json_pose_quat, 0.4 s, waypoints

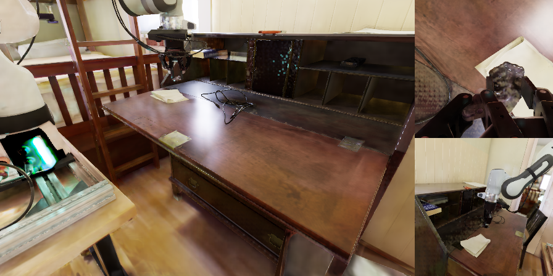R 524 30 95, 1 1 -100, -52 85 0, 37. Camera -38 -641 274, 65 59 -48, 66 -75 -2
{"arm": {"position": [0.524, 0.030, 0.095], "rotation": [0.007, -0.271, 0.962, 0.002], "gripper": 0.037}}

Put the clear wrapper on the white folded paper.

{"arm": {"position": [0.549, 0.093, 0.075], "rotation": [0.003, -0.251, 0.968, 0.002], "gripper": 0.000}}
